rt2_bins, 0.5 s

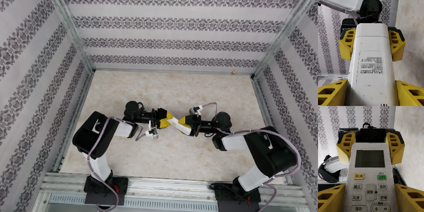R 251 -31 177, 3 100 0, 0 0 -100, 53. L 276 17 177, -5 -100 0, -1 0 -100, 53. Camera -88 45 872, 53 3 -85, 5 -100 -1

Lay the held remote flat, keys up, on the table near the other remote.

0 128 128 128 127 127 127 152 129 128 129 127 127 126 26
